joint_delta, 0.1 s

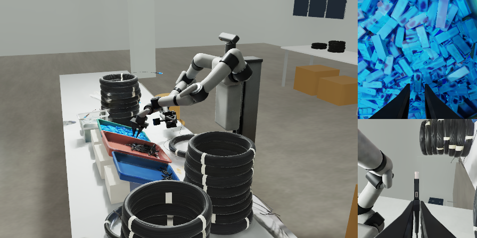R joints -11 59 -43 -100 97 48 -64, 308 -55 158, 7 96 28, -4 29 -96, 7. L joints -49 -1 -70 -65 -33 27 -54, 532 -103 74, 30 -13 -95, -81 49 -32, 17. Camera 918 1699 844, -32 -88 -34, -94 34 0

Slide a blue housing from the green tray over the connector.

R500500500500500500500493 L504495502510494491504498
